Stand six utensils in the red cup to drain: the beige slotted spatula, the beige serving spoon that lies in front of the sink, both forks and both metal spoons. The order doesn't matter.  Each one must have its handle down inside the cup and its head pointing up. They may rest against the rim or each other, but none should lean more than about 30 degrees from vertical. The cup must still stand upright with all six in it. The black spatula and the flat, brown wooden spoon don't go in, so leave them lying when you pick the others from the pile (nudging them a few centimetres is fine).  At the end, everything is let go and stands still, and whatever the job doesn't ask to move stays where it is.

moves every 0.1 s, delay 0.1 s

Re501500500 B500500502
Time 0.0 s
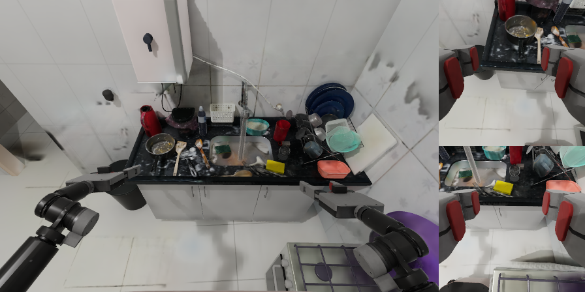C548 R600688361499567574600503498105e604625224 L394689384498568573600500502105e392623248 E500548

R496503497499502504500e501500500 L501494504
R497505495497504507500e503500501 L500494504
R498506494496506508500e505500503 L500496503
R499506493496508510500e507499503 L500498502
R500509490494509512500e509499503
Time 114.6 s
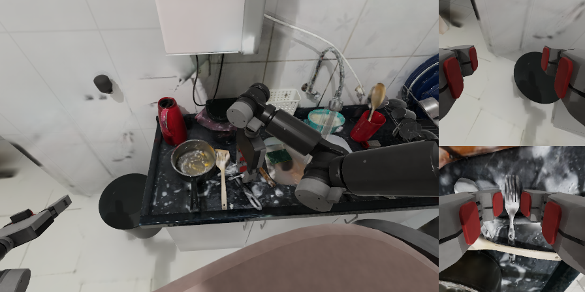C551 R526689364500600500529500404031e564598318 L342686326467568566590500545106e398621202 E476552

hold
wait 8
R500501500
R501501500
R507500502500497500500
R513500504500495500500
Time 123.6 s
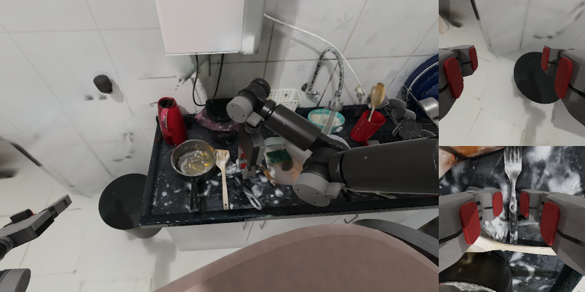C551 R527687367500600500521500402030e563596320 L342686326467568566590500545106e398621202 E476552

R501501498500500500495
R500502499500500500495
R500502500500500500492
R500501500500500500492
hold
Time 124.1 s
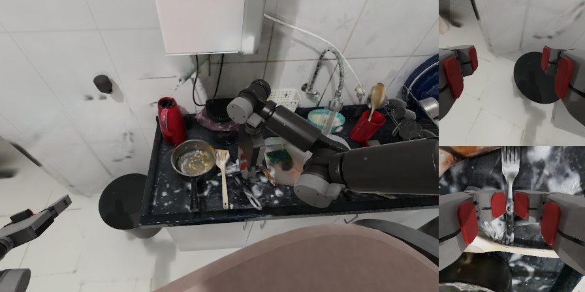C551 R527688367500600500521500402012e563596320 L342686326467568566590500545106e398621202 E476552

hold
R500499500500500498500
R501498500501500497500
R503497500501500496500
R505496501501500494500
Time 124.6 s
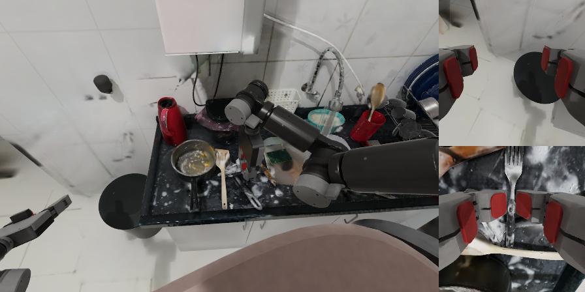C551 R528688366503600501521500402011e562596320 L342686326467568566590500545106e398621202 E476552

R507496502501500495500
R508497502
R508495501
R507492502500500501500
R505487502499500503500
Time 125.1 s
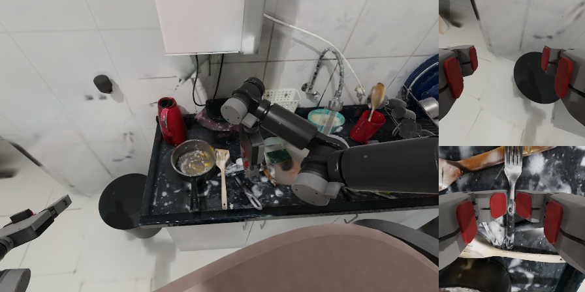C551 R531684367508600502521500402011e561594320 L342686326467568566590500545106e398621202 E476552

R504482501499500505500
R502478502500500504500
R502477500499500503500
R501486501
R500497501
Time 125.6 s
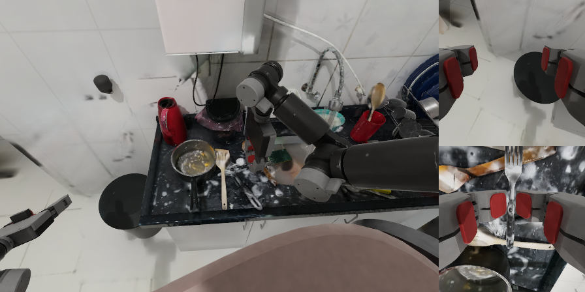C551 R533675367501600500521500402011e564595322 L342686327467568566590500545106e398621202 E476552

hold
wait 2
R502494500
R503487501
R513485500502499495500
R523485499504497491500
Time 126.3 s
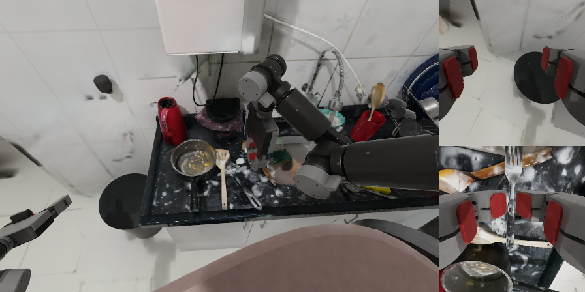C551 R535671367502600500521500402011e564594322 L342686326467568566590500545106e398621202 E476552

R537488497507495485500
R551490496509493479500
R557490495510492476500
R559489494511492474500
R561489494511491474500
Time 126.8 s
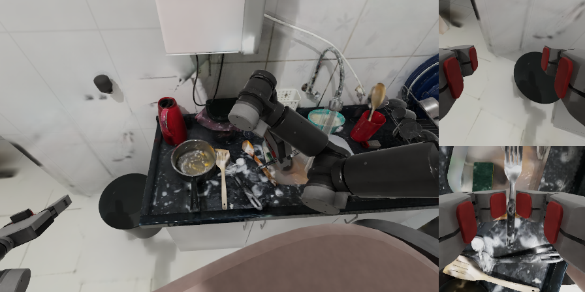C551 R560663366536591518534506406011e566600318 L342686326467568566590500545106e398621202 E476552

R562490494510491474500
R562489497510491475500
R562488499511491476500
R562486504510492478500
R561485509509492481500
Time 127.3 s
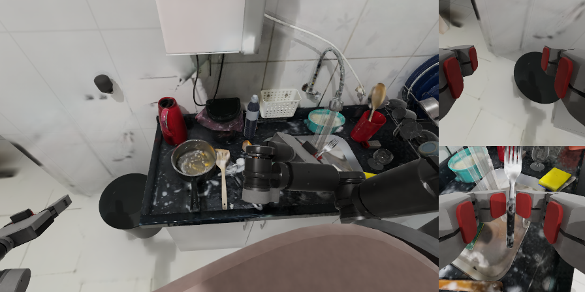C551 R594656365568559544551504414011e581612310 L342686327467568566590500545106e398621202 E476552

R558484515509491484500e553510486
R558482519508491486500e557505485
R556481523507492489500
R553480528506492491500
R551479531506492493500
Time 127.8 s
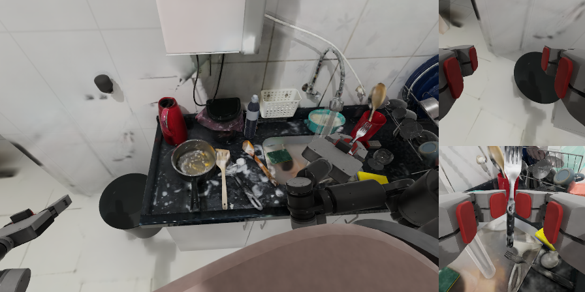C551 R625646376571533563566502425011e611612306 L342686327467568566590500545106e398621202 E476552

R550478532505491494500e560471491
R550477533505491494500e558465488
R551478532505492495500
R549479533504493495500
R546480534504492494500
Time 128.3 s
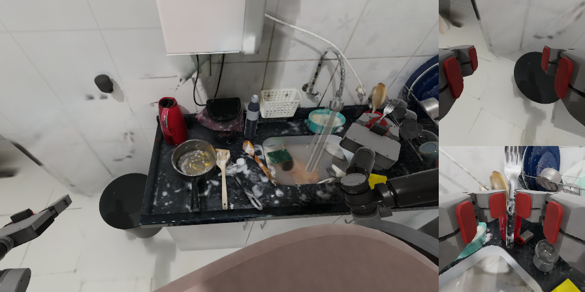C551 R651635395562520576577503436011e640592305 L342686327467568566590500544106e398621202 E476552

R541485535503494495500
R535490536501496496500
R529493535
R524497534e497487508
R518498526e499497502
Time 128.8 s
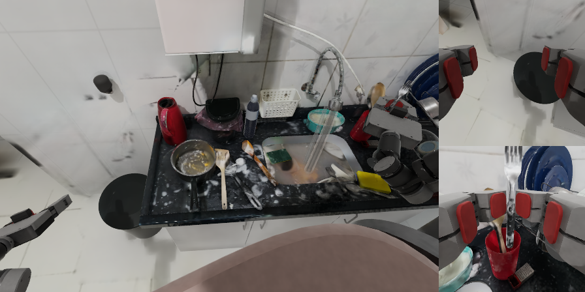C551 R670630414556514582582501443011e646568314 L342686327467568566590500544106e398621202 E476552

R514497518
R508499509
R503499502
hold
hold
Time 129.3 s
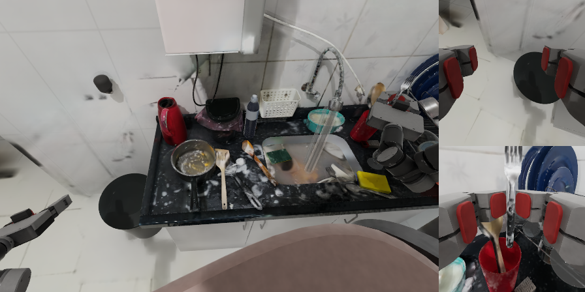C551 R675630420556514581582501443011e646568314 L342686327467568566590500544106e398621202 E476552

R500505501e502512493
R500511503e503518490
R501519502500501501500
R501523502499500501500
R500528501
R500531500
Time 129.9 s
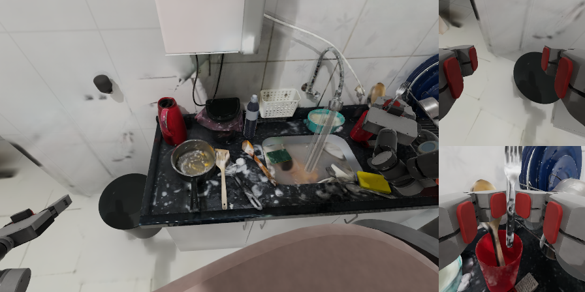C551 R675638421556515581582500443011e646577310 L342686327467568566590500544106e398621202 E476552

R500530500
R501528499
R500519500
R500512500
R500506500
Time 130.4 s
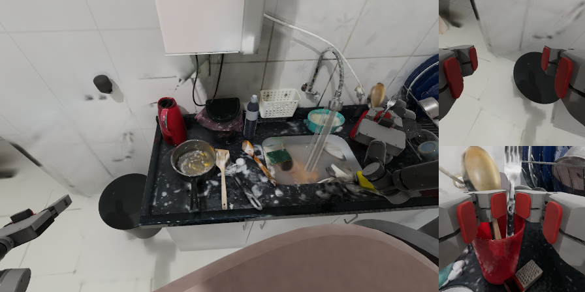C551 R676651421557515581582500443011e641589307 L342686327467568566590500544106e398621202 E476552

R500502500
R500501500500500500528
R500500500500500500528
R500500500500500500507
hold
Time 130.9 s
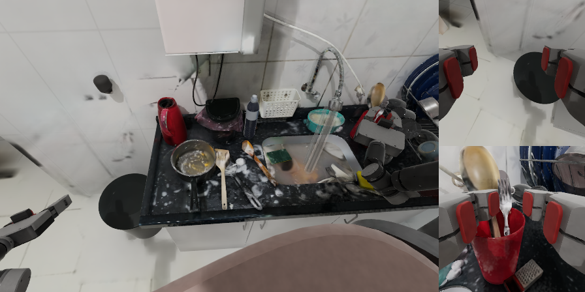C551 R676652421557515581582500443039e641589307 L342686327467568566590500544106e398621202 E476552

R494497493499500501500
R489493485498500502500
R485491480496500503510
R483489477494500504511
R485490481494500505517
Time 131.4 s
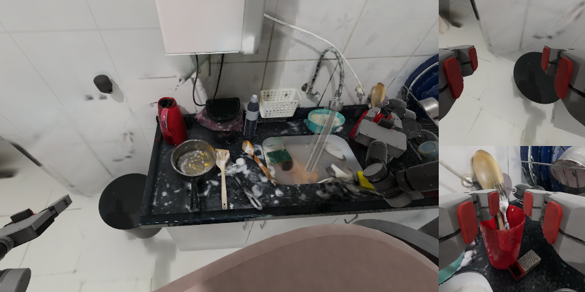C551 R670649414556521580582502442044e645584307 L342686327467568566590500544106e398621202 E476552

R488494485494500504518
R493497493496499502500
R497499499
hold
Re501504497
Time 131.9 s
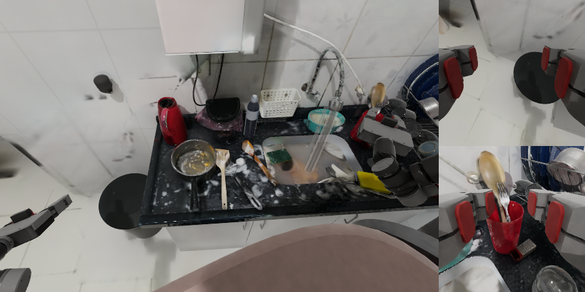C551 R666646409554529579582501443059e647572311 L342686327467568566590500544106e398621202 E476552

Re501505497
hold
hold
hold
hold
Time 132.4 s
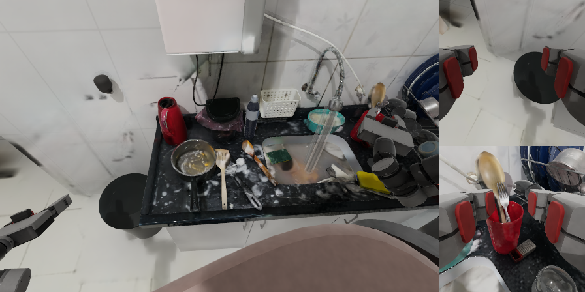C551 R666646409555529579582502443060e647572310 L342686327467568566590500544106e398621202 E476552

hold
hold
hold
hold
hold
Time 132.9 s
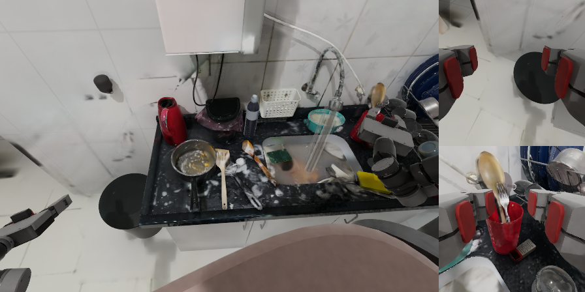C551 R666646409555529579582501443060e647573310 L342686327467568566590500544106e398621202 E476552

hold
hold
R493499494500501500500
R487498488500502500500
R475502480499504502500
R466506474498505502500
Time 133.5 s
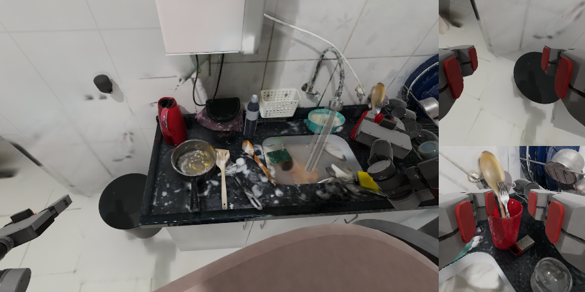C551 R662646405557529577581500441060e646578308 L342686327467568566590500544106e398621202 E476552

R456510468498507504500
R450511463498508504500
R447512463497507504500
R447512463497507504500
R446511464497507505500
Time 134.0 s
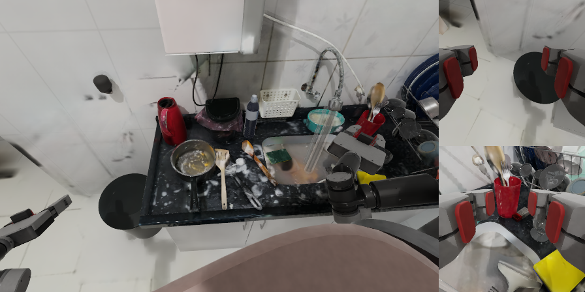C551 R639650385565535567572500430060e629604303 L342686327467568566590500545106e398621202 E476552

R445511465497507505500e436537484
R442511469496506507500e434530483
R440513472494506510500
R438510480493504512500
R437509486493503514500
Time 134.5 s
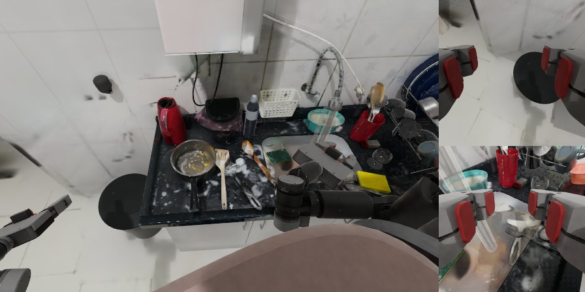C551 R610656368568549555563501422060e597619298 L342686327467568566590500545106e398621202 E476552

R436509494492502518500e447496499
R435508500490501520500e451491502
R436508504490501522500
R436506509490500523500
R436506511489500523500
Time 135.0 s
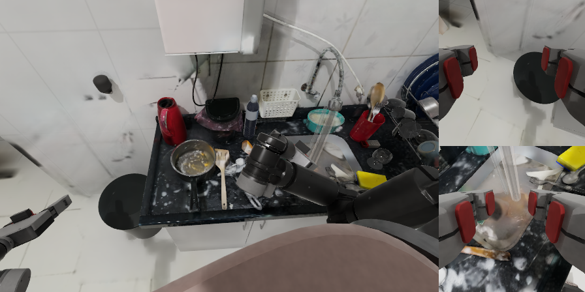C551 R575661366546578541559508420060e572615301 L342686327467568566590500545106e398621202 E476552

R437506512490499523500
R438505512490499523500
R438506511489500523500
R439506511490500523500
R442506511490500522500e505484521
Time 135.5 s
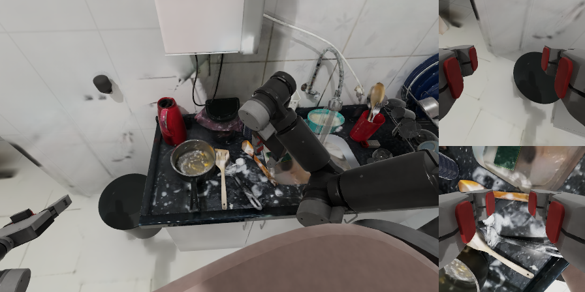C551 R541666372506597523554516418060e562604310 L342686327467568566590500545106e398621202 E476552

R454512510493500515500e507489517
R467518509497500508500
R478519505498500503500
R487515504
R494507502
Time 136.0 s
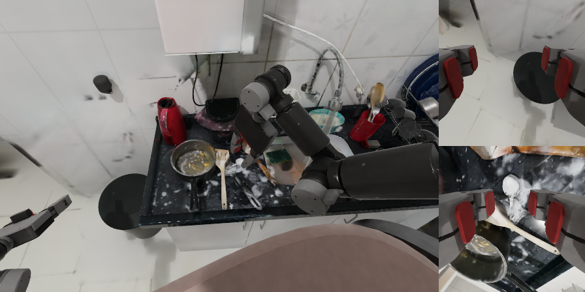C551 R521674376486598514551519416060e563600315 L342686327467568566590500545106e398621202 E476552

R499502500
hold
hold
Re499502501 L500503500e500503500
Re498504502 L499506500e500506500
Re498506502 L500507500e499509500
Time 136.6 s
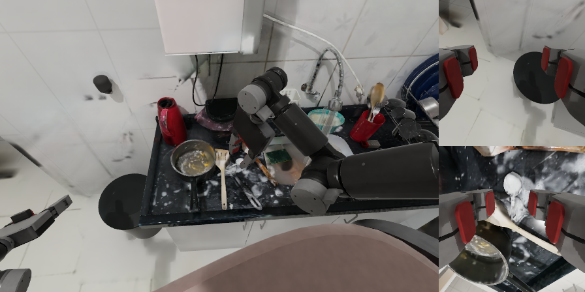C551 R520675376486598514551519416060e562600316 L342687327467568566590500544106e398621202 E476552

Re498506502 L500508500e500509500
Re498505503 L500507500e500509500
Re498505502 L500508500e500509500
R500498500e497504503 L500508500e500509500
R499498500e497504503 L500509500e500509500
